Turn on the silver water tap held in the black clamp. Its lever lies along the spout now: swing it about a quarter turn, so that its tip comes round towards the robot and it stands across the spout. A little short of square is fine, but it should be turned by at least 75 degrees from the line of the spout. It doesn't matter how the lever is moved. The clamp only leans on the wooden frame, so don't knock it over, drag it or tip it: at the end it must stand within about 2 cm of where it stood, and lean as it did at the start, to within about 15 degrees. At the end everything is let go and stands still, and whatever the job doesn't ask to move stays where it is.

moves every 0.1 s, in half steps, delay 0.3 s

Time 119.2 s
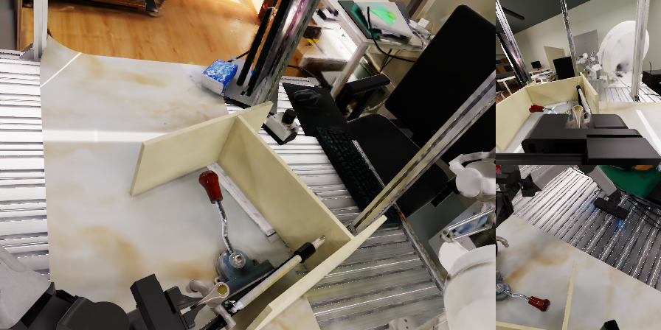C544 R536656322582501558556520420005

R511500484499494503495
R510500485500494500495
R505500490499492498495
R503500493498492497495
R502500496498492497495
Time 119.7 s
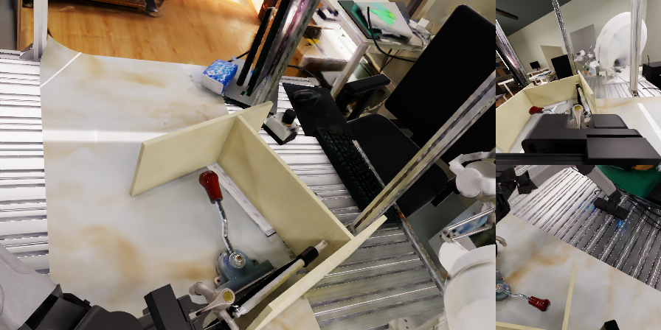C544 R538655320582505557554527420005

R502500499497492495495
R500500504497492495495
R499500510496492493495
R497500514496492493495
R493500519496492493495
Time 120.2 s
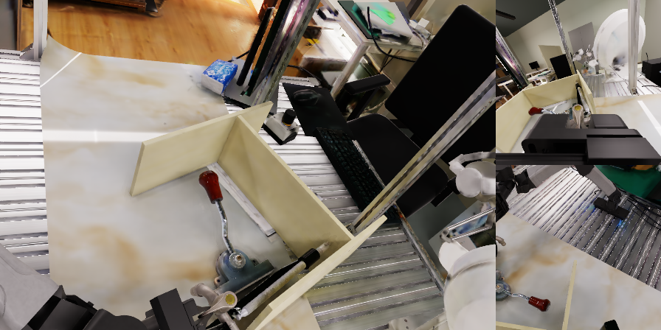C544 R538655319582506557553529420005

R490500522496492493495
R488500526497492495495
R487500529497490495495
R485500530498490497495
R485500530498490497495
R484500528498488497495
